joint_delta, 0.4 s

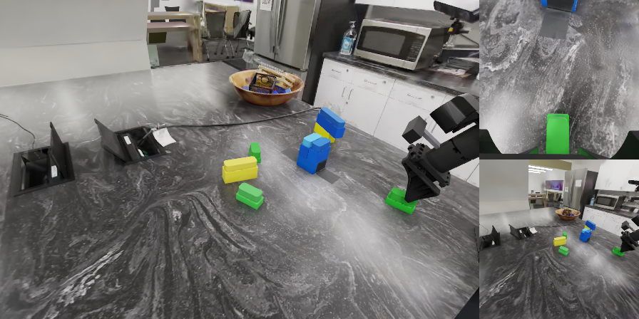R joints -24 54 32 -39 -10 -17, 182 -66 49, 50 -4 -87, -8 -100 0, 49. Camera 298 563 454, 43 -69 -58, -83 -56 5

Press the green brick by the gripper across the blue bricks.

R509501485501513509501
